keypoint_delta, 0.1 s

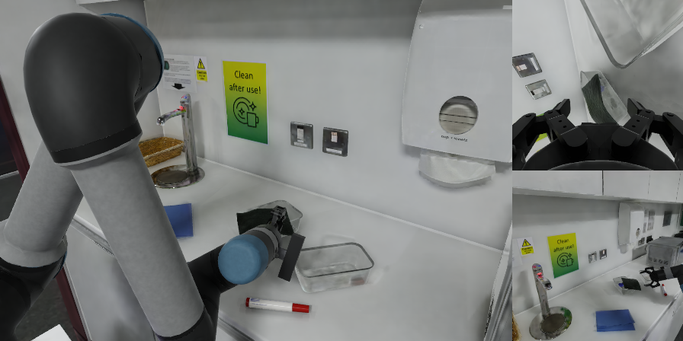R 31 488 701, 23 43 87, -35 87 -34, 85. Camera 573, -1 41 91, 100 3 0

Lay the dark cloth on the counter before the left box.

R497503500500494503497503502
